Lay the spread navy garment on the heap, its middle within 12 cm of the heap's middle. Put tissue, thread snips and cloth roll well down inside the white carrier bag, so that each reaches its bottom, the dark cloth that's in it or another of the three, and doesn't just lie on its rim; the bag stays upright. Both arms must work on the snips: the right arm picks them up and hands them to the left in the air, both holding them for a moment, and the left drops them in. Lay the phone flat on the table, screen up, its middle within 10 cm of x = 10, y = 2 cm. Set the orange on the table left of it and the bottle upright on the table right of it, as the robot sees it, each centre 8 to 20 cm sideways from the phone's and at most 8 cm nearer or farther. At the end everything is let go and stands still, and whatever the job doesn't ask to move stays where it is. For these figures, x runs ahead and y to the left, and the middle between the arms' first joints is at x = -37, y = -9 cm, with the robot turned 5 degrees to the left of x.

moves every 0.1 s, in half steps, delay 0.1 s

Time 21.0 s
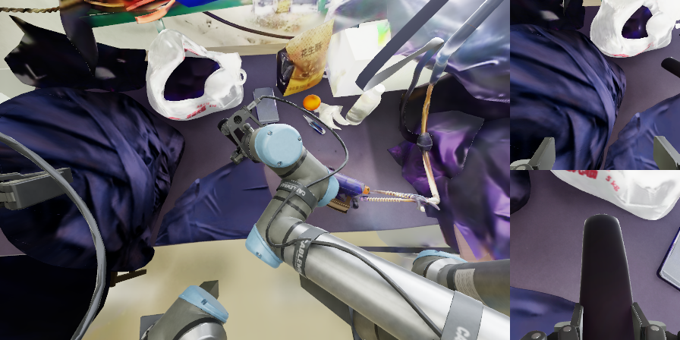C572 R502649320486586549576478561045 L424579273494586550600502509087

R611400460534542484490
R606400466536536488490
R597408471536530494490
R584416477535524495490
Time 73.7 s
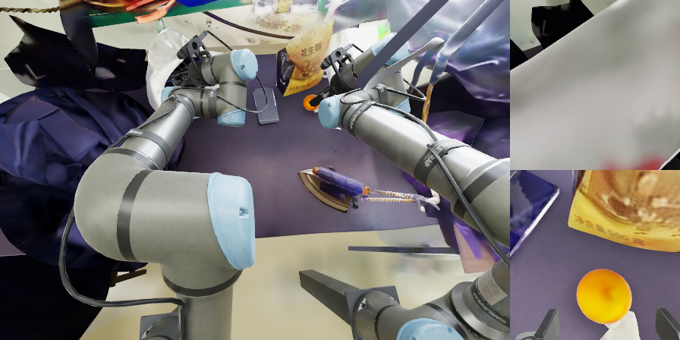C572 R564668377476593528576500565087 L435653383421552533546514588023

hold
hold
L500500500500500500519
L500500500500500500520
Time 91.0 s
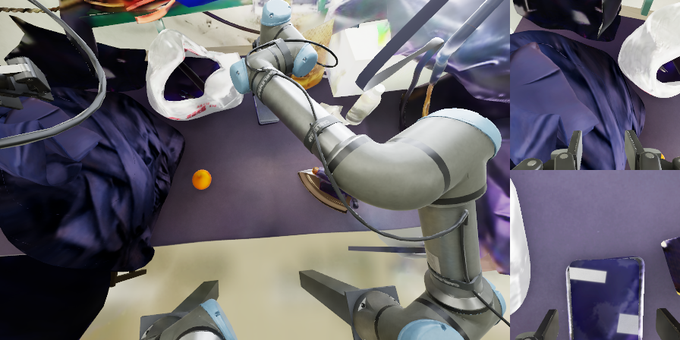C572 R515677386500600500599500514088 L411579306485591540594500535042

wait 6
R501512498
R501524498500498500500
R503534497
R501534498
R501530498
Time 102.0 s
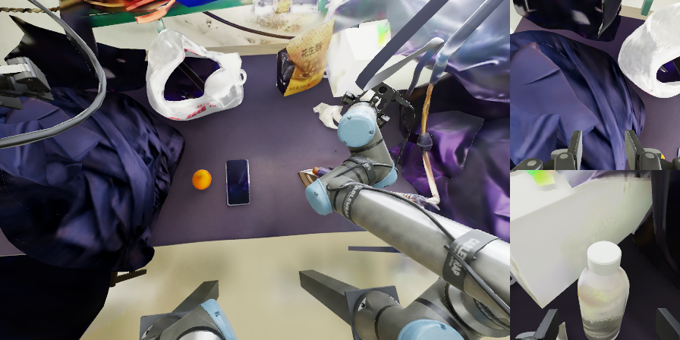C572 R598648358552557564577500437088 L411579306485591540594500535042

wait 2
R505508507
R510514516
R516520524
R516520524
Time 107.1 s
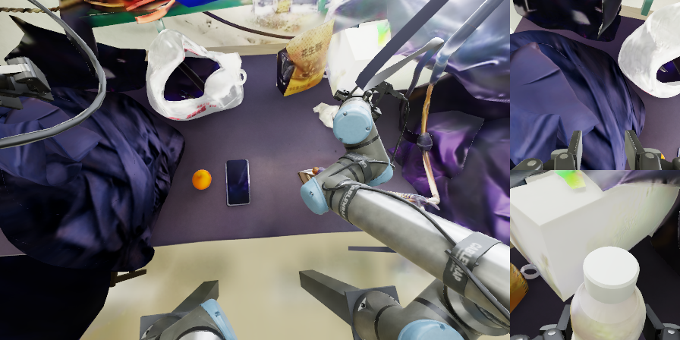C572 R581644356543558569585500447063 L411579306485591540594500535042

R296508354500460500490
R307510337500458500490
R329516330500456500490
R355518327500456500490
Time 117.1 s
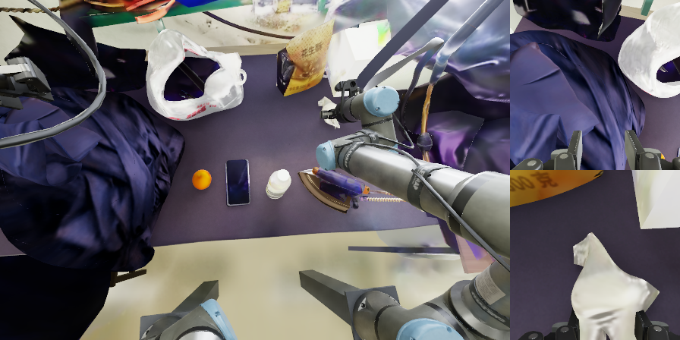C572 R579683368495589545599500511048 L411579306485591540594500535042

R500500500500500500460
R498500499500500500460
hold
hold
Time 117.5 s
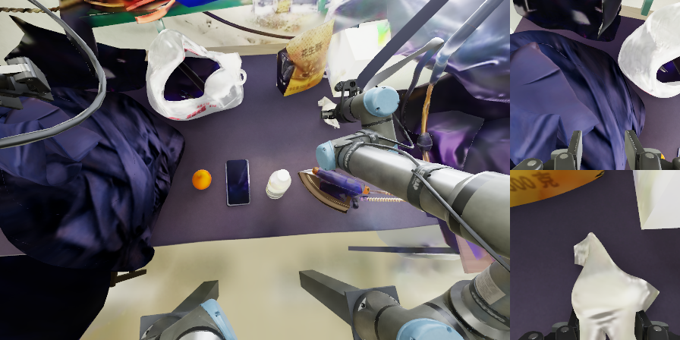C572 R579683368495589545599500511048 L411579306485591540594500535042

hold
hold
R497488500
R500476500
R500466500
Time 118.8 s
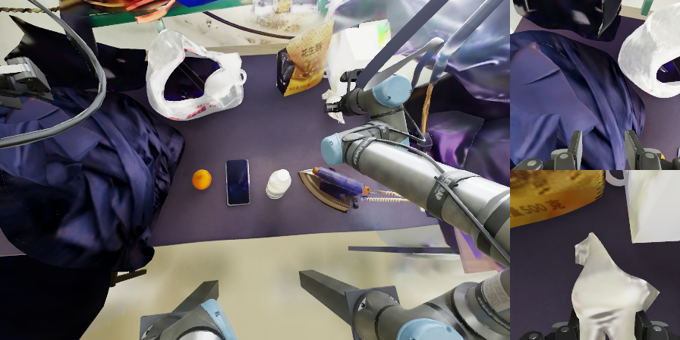C572 R579672368495589545599500511048 L411579306485591540594500535042

hold
hold
hold
R446486505502488504490
R309446508507456511490
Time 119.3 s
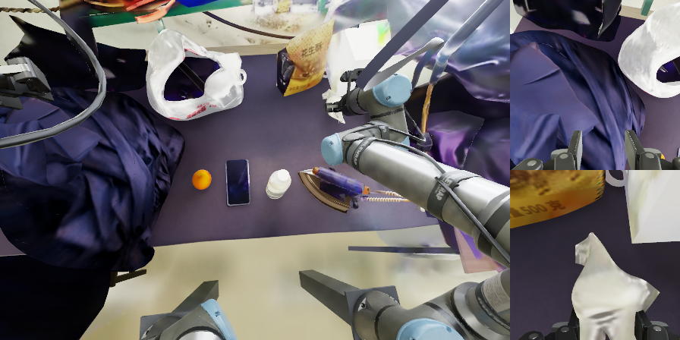C572 R578671368495589545599500512048 L411579306485591540594500535042

R142394486515418520490
R216412482511436515490
R192398439514430517490
R200394407514430517490
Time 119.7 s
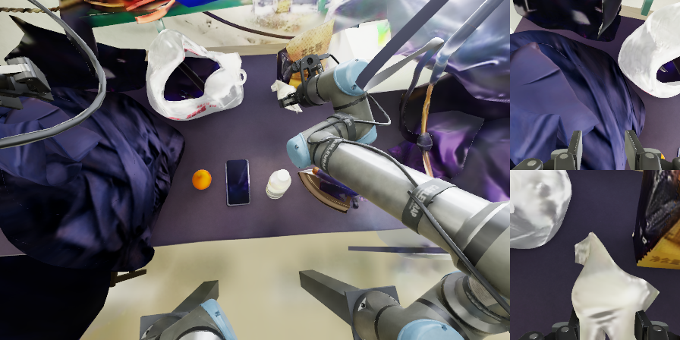C572 R528657366469584544587507549048 L411579306485591540594500535042

R234406414513438516490
R354444438506466508490
R451480478502488501490
R461484481502490501490
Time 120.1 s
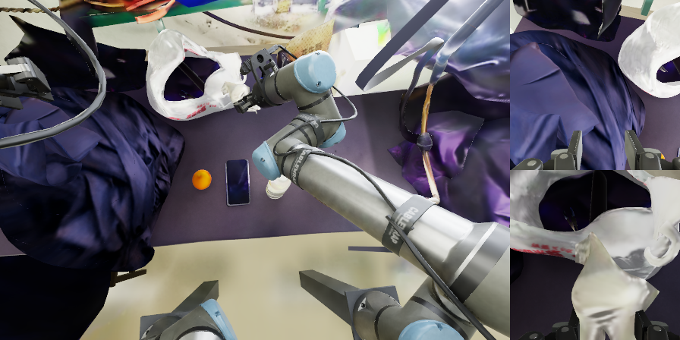C572 R488642352449579536566509574048 L411579306485591540594500535042

hold
hold
hold
R487500513503498503490
R445498538506494508490
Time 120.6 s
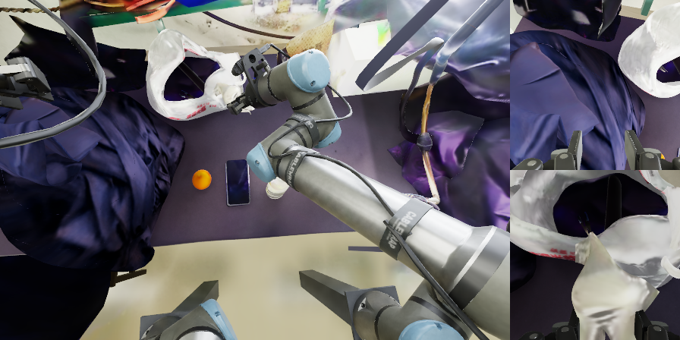C572 R488642352449578535566509575048 L411579306485591540594500535042

R392498571514486514490
R347504594519480518490
R327514598525476520490
R328524591526476522490
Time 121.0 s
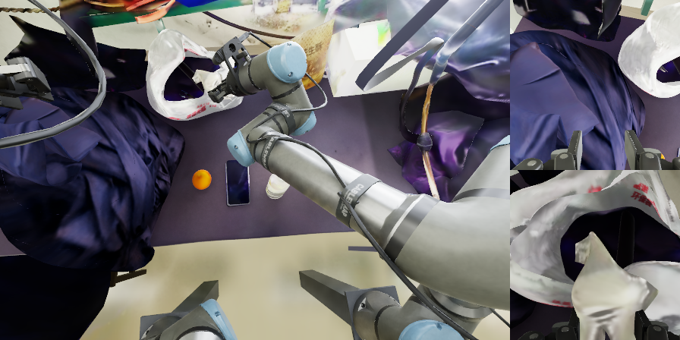C572 R465642367438569537557507582047 L411579306485591540594500535042

R346534575525478520490
R379532555520482517490
R422526531512488510490
R464514512507494504490
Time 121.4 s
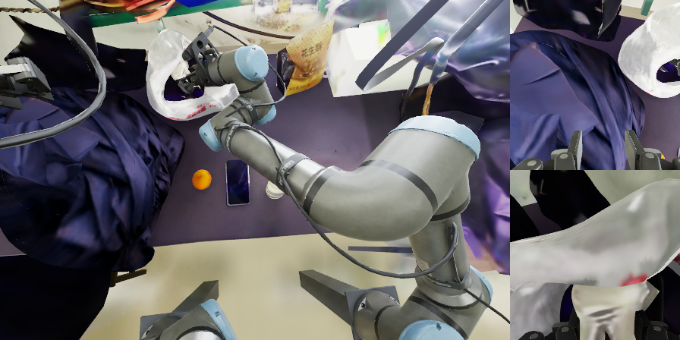C572 R442647378426556538546501589047 L411579306485591540594500535042

R489508501
R498504499
hold
hold
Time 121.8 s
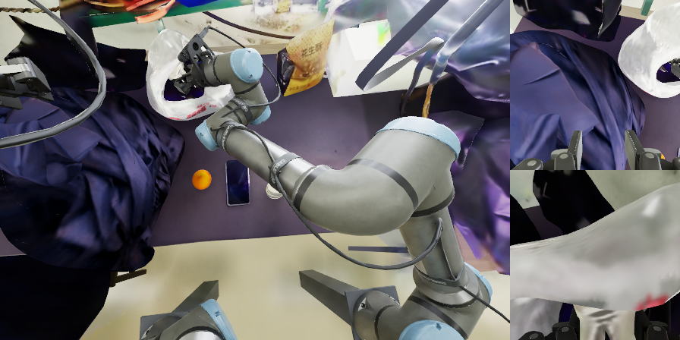C572 R440647379426555538546500589047 L411579306485591540594500535042

R489510504
R482516509
R477518512
R481518510
R481516510
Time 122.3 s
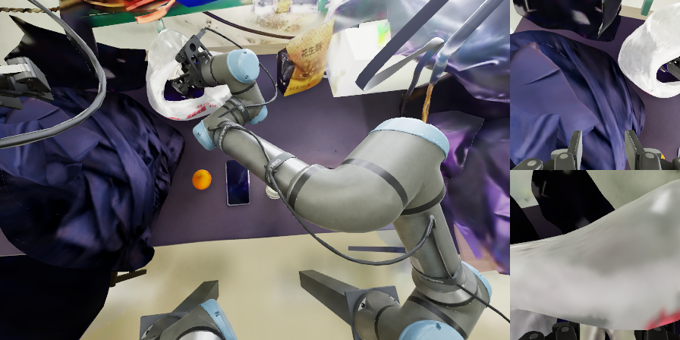C572 R437650380426555538545500589047 L411579306485591540594500535042

R482516509
R486512507
R493508502499500502540
R499504502499500502540
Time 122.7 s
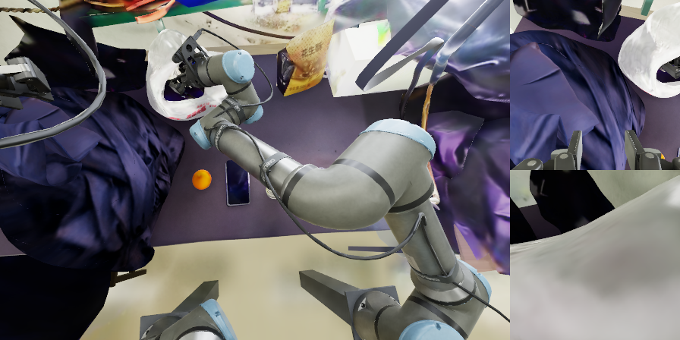C572 R435652382426555538545500589047 L411579306485591540594500535042

R500502500500500500540
R502502501500500500533
R500502503500500500521
R500500500500500500509
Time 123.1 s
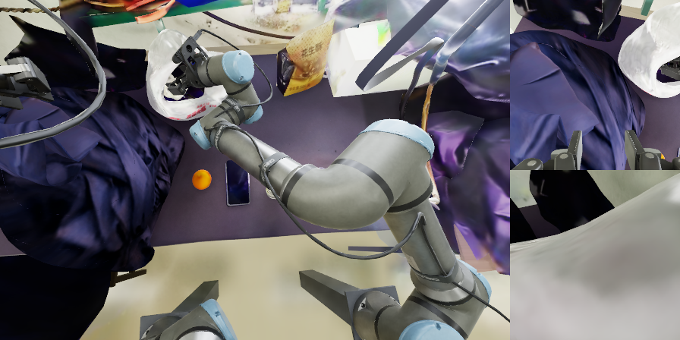C572 R435652381425555538545500589088 L411579306485591540594500535042

hold
hold
hold
hold
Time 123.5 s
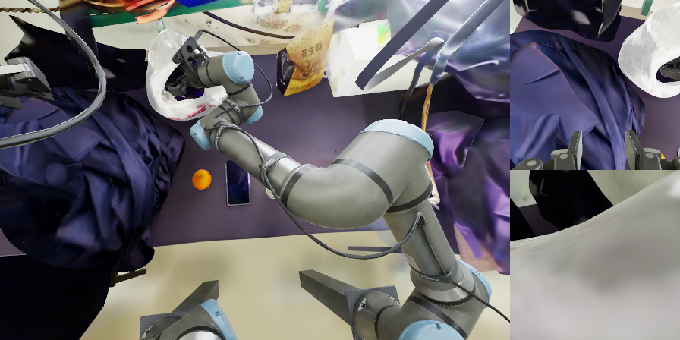C572 R435652382426555538546500589088 L411579306485591540594500535042

hold
hold
hold
R508494496
R518488491
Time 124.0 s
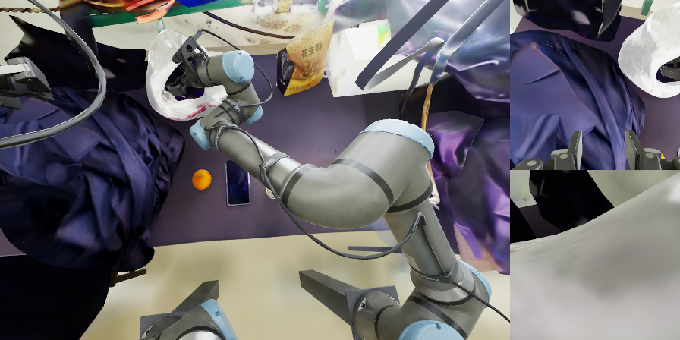C572 R435652381426555538545500589088 L411579306485591540594500535042

R524482486
R526480488
R525480489
R518488494
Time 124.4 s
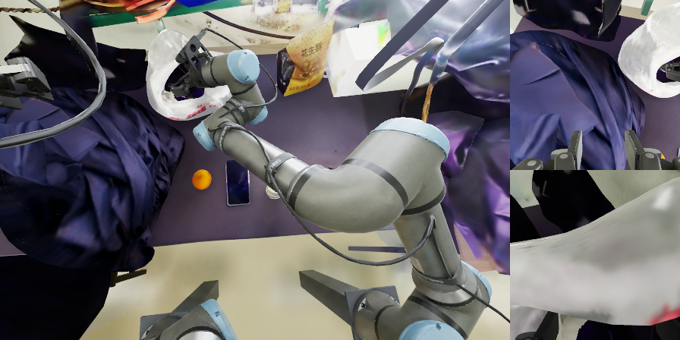C572 R439648379426555538545500589088 L411579306485591540594500535042

R508494499
hold
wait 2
R508490496497500497500
R531468482495502491500
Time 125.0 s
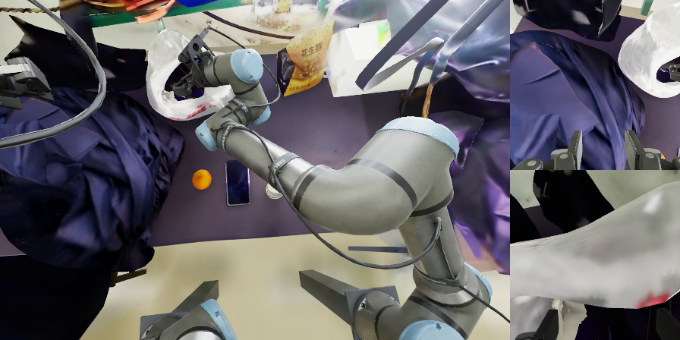C572 R441648379426555538545500589088 L411579306485591540594500535042

R563438459488504483500
R600416432486508473500
R625408409482508469500
R645414391481508466500
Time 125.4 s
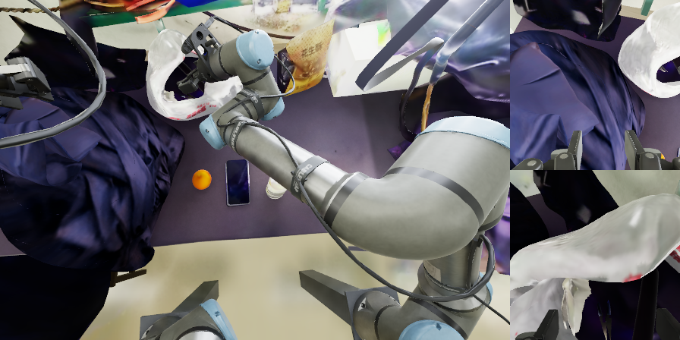C572 R456635368436569535549501587088 L411579306485591540594500535042

R643432387482506469500
R627450400486504473500
R586470431491502482500
R538488467496500492500
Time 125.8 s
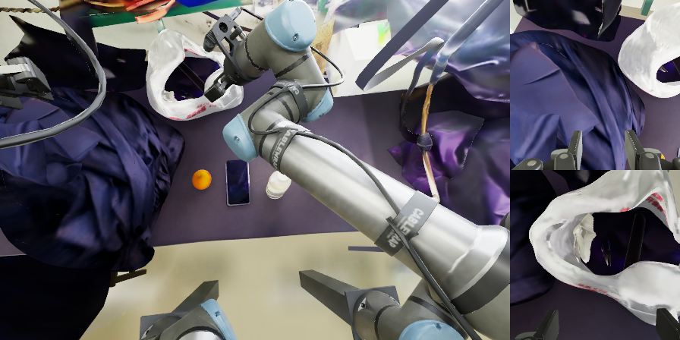C572 R479624350450581530551500586088 L411579306485591540594500535042

R508500491
hold
hold
hold
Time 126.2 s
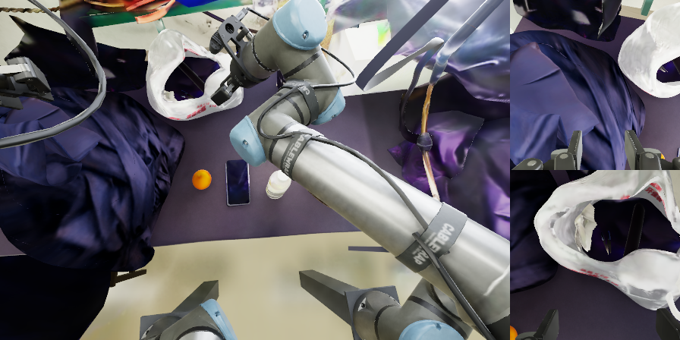C572 R480624349451582529551500586088 L411579306485591540594500535042

hold
hold
hold
hold
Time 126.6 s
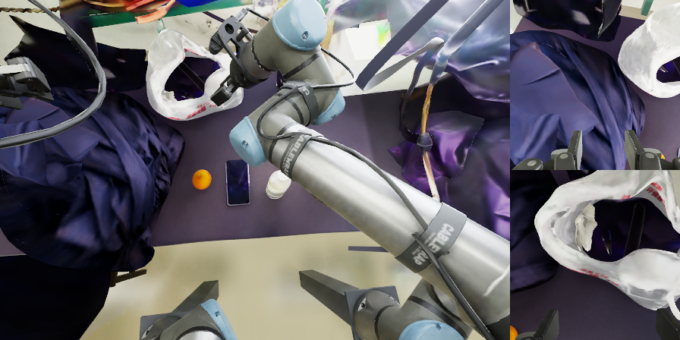C572 R480624349451582529551500586088 L411579306485591540594500535042

hold
hold
hold
hold
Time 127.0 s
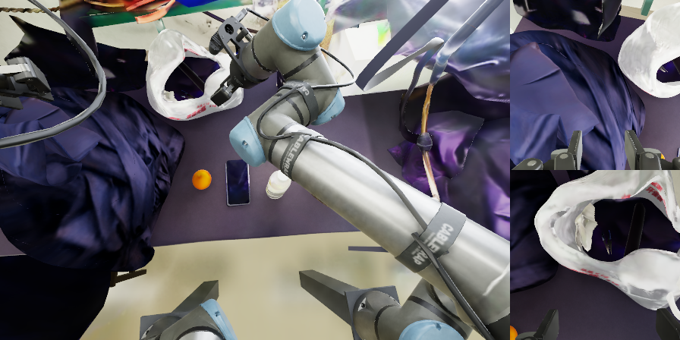C572 R480624349451582529551500586088 L411579306485591540594500535042

hold
hold
hold
hold
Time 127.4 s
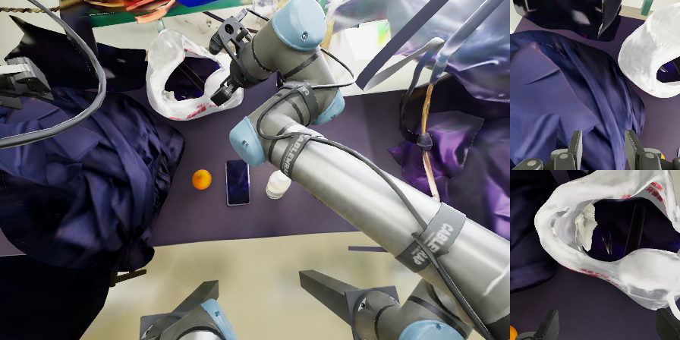C572 R480624349451582529551500586088 L411579306485591540594500535042

done
